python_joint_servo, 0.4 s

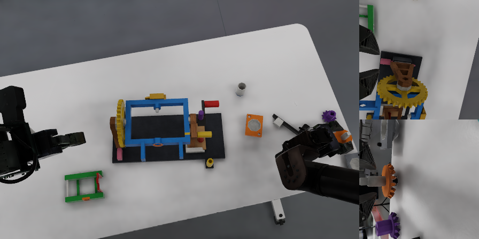R joints -67 -58 118 -89 51 57 72, 415 -590 44, 17 -80 -57, 98 20 0, 38. L joints -45 50 -31 -100 149 56 75, 477 175 224, 31 -36 -88, 0 -93 38, 25. Camera 149 -28 1099, 36 -7 -93, -18 -98 0
right.servo_j([-1.164, -1.019, 2.055, -1.551, 0.891, 0.988, 1.261])
right.gripper.move(0.038)
left.servo_j([-0.779, 0.870, -0.547, -1.738, 2.597, 0.982, 1.311])
left.gripper.move(0.025)

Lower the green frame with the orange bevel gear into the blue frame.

right.servo_j([-1.164, -1.015, 2.054, -1.544, 0.887, 0.978, 1.262])
right.gripper.move(0.003)
